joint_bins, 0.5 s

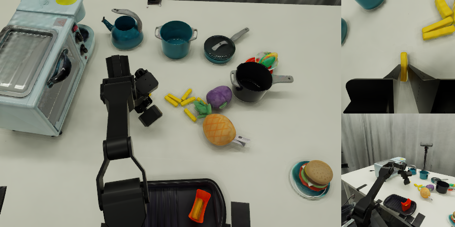R joints 26 153 127 -34 16 59, 576 233 30, 56 -4 -83, -51 -81 -31, 10. Camera 149 2 769, 47 15 -87, 30 -95 0

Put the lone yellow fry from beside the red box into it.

121 52 44 138 124 122 22
